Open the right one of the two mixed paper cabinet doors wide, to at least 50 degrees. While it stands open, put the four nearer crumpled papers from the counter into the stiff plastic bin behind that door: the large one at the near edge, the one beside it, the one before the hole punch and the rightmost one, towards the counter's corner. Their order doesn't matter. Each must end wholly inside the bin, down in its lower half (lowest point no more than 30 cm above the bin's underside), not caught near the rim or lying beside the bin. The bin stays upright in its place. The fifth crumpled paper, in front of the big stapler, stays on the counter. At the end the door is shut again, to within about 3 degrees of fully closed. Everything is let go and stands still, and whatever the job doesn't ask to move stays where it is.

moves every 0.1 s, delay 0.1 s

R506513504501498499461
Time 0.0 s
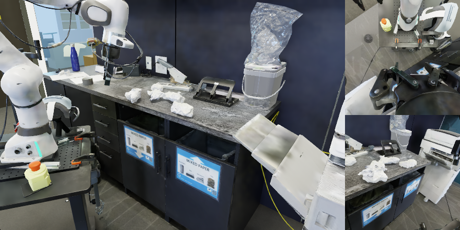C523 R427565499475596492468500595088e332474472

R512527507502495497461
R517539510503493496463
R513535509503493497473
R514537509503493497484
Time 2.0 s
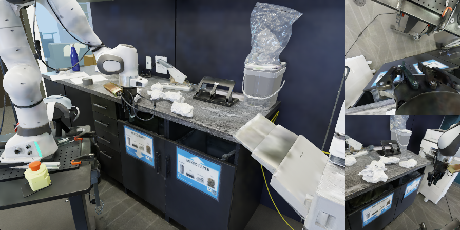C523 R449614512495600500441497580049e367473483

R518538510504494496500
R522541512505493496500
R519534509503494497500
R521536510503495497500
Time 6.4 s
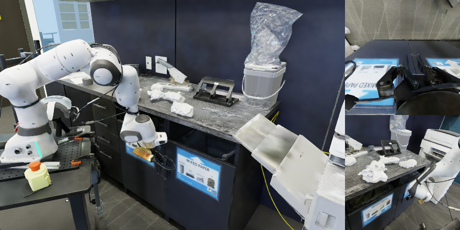C523 R483694533521594526423500563049e433540487

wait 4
R507505508
R513510516
R513510516
R513514518
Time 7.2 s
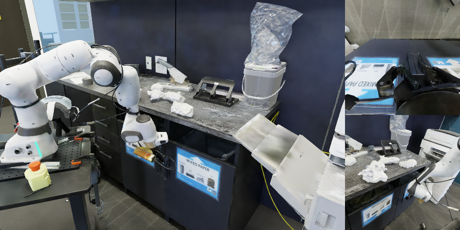C523 R485694536522594527422501563049e433541488

R512516516
R513517513498502502500
R510514509498503503500
R509513507498503503500
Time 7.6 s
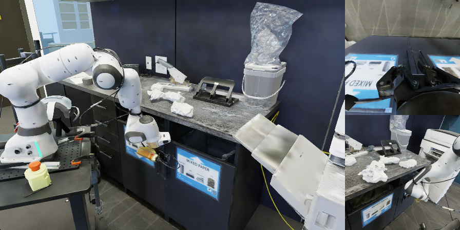C523 R489697541523594527421501562049e433545492

R507511506499503503500
R507510505499503502500
R506509505499503502500
R505510505499503503500
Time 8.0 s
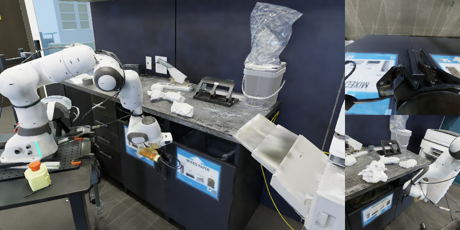C523 R491699543523593527421501562049e433548494

R505510505499503503500
R505509505498503503500
R503507503498503503500
R501505501498503503500
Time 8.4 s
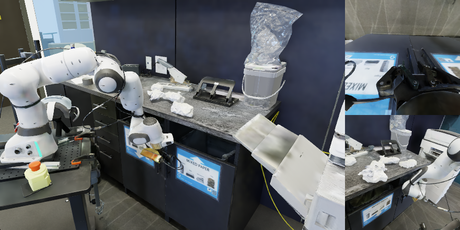C523 R493701545523594527421501562049e433550495

R500503500499503502500
R499503499499503503500
R499503498499503503500
R499502499499502502500
